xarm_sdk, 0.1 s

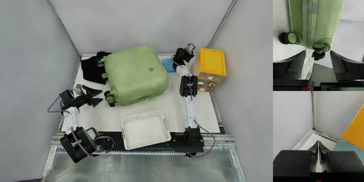R 669 -439 99, 47 -88 -2, -88 -47 4, 0. L 245 263 190, 70 -66 -27, 20 -18 96, 79. Camera -161 2 956, 49 3 -87, 1 -100 -3
right.set_servo_cartesian([669.0, -439.0, 98.8, 116.2, -87.2, 1.7])
right.set_gripper_position(0)
left.set_servo_cartesian([245.2, 263.0, 189.9, 105.7, 0.5, 46.6])
left.set_gripper_position(795)

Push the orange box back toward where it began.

right.set_servo_cartesian([668.8, -444.7, 106.4, 114.1, -88.5, 4.1])
left.set_gripper_position(809)
